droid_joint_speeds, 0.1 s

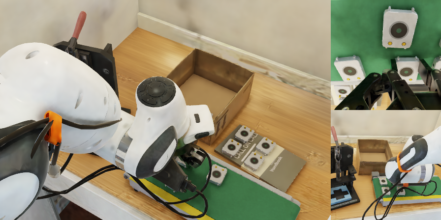R joints -17 30 10 -121 -12 168 1, 648 -57 71, 30 1 -95, -4 100 0, 37. Camera 149 -369 899, 54 40 -74, 59 -81 0

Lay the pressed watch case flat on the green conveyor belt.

[0.01, -0.01, -0.01, -0.02, 0.01, 0.01, 0.00, 0.77]
